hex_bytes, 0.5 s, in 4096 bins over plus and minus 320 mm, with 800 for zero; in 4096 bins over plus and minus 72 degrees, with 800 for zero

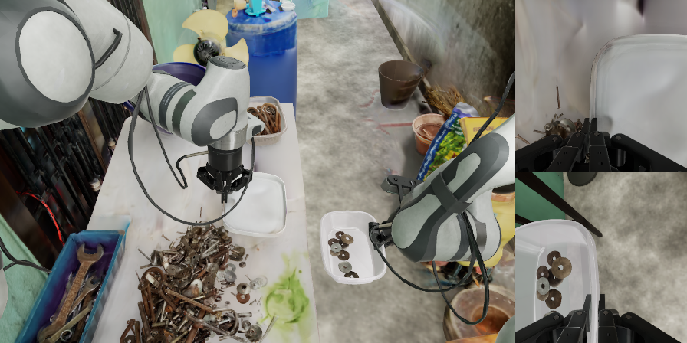R 281 785 593, -23 94 27, 97 25 -4, 10. L -98 673 658, -9 100 0, 100 9 -3, 4. Camera 753, -2 67 74, 100 3 0

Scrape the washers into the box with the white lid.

8E46E85DC829803810FE8A3058A87376C7FF803FFF
